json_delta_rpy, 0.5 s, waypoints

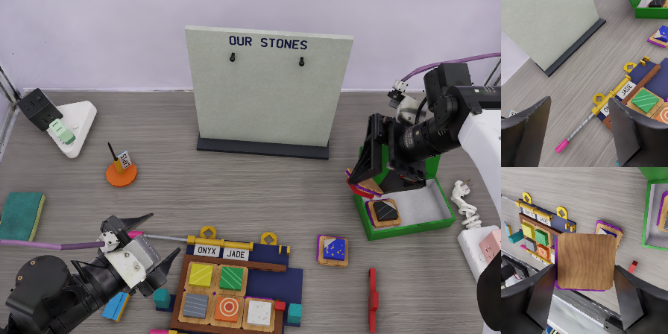R 402 -212 173, 20 52 -83, 1 -85 -53, 61. L 281 135 211, 71 -69 -12, -68 -63 -37, 61. Camera -11 2 861, 54 -1 -84, -1 -100 1

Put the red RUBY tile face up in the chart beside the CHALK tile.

{"right": {"position": {"x": -41.8, "y": 104.7, "z": 35.0}, "rotation": {"roll": 22.9, "pitch": 27.2, "yaw": 4.2}, "grip": 0.24}, "left": {"position": {"x": -2.2, "y": -70.6, "z": 31.6}, "rotation": {"roll": 2.2, "pitch": -22.8, "yaw": -20.3}}}
